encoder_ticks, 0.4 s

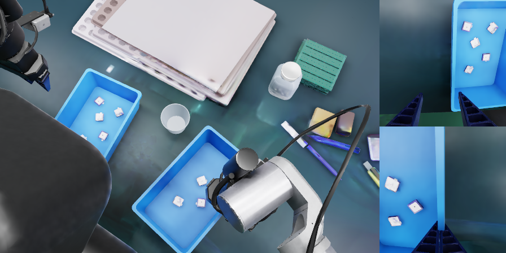R joints -41 -66 49 -129 -68 83 -14, 236 -189 94, 0 11 -99, -16 -98 -11, 4. L joints -6 78 -1 -128 83 91 43, 244 315 166, 1 -11 -99, 11 -99 11, 47. Camera 125 -171 943, 27 17 -95, 54 -84 0
1584,1297,2606,576,1271,2993,1889,4,1975,2933,2034,589,2989,3085,2540,47

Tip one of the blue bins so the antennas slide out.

1430,1343,2588,550,1186,3113,1812,0,1975,2933,2034,589,2989,3085,2540,46
